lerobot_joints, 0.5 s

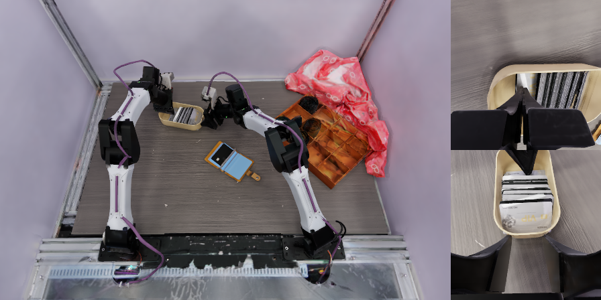R joints 26 144 109 2 -43 -23, 512 68 43, 24 89 -39, 96 -27 -1, 50. L joints -6 144 126 -43 14 0, 562 210 29, 44 -29 -85, -21 -95 22, 0. Camera -158 -29 966, 49 1 -87, -1 -100 -2
{"right_j1.pos": 26.4, "right_j2.pos": 143.6, "right_j3.pos": 109.2, "right_j4.pos": 1.7, "right_j5.pos": -43.0, "right_j6.pos": -23.2, "right_grip.pos": 56, "left_j1.pos": -5.6, "left_j2.pos": 143.8, "left_j3.pos": 126.0, "left_j4.pos": -43.3, "left_j5.pos": 14.1, "left_j6.pos": 0.0, "left_grip.pos": 0}

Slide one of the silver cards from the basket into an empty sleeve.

{"right_j1.pos": 26.4, "right_j2.pos": 143.6, "right_j3.pos": 109.2, "right_j4.pos": 1.7, "right_j5.pos": -43.0, "right_j6.pos": -23.2, "right_grip.pos": 56, "left_j1.pos": -5.9, "left_j2.pos": 144.0, "left_j3.pos": 123.6, "left_j4.pos": -41.5, "left_j5.pos": 13.3, "left_j6.pos": 1.0, "left_grip.pos": 0}
